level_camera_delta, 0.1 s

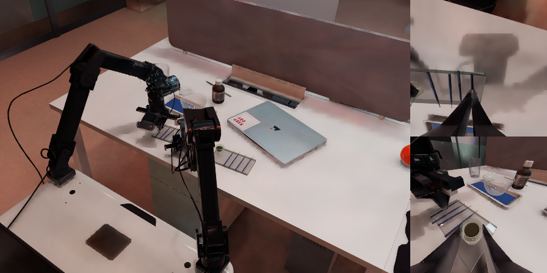R -77 910 1127, -25 28 93, 96 0 26, 35. L -172 918 1174, 2 100 1, -92 1 39, 2. Camera 940, 0 63 78, 100 0 0

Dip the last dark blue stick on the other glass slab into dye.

R500500500500500500492 L497502500500500502498
